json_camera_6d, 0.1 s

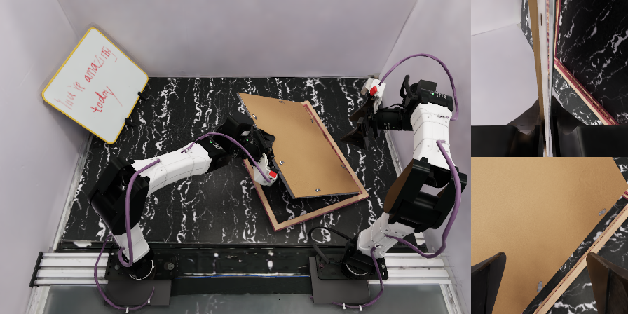R 327 -87 895, -79 -11 60, 46 -75 48, 86. L 108 -49 923, 82 3 57, -46 63 63, 5. Camera 957, 0 -51 -86
{"right": {"position": [0.327, -0.087, 0.895], "rotation": [-0.397, -0.656, -0.642, 0.461, -0.748, 0.478], "gripper": 0.086}, "left": {"position": [0.108, -0.049, 0.923], "rotation": [0.342, 0.778, -0.526, -0.461, 0.627, 0.628], "gripper": 0.005}}

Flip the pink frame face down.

{"right": {"position": [0.327, -0.087, 0.895], "rotation": [-0.396, -0.656, -0.642, 0.461, -0.747, 0.479], "gripper": 0.087}, "left": {"position": [0.108, -0.049, 0.928], "rotation": [0.336, 0.778, -0.531, -0.463, 0.627, 0.626], "gripper": 0.000}}
